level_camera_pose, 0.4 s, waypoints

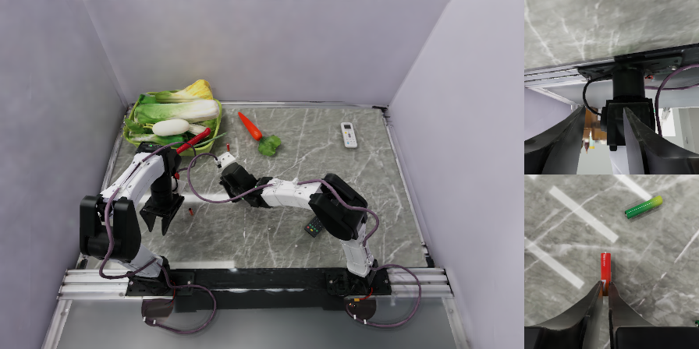R -88 911 494, -47 67 57, 77 -1 64, 9. L -290 833 320, -10 93 -35, 96 1 -27, 41. Camera 953, 2 85 52, 100 -2 0
R478728373453567557577499564009 L428708330490593465596501473041

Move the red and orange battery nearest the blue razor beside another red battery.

R486722360451564559577500564000 L428708330490593465596501473040
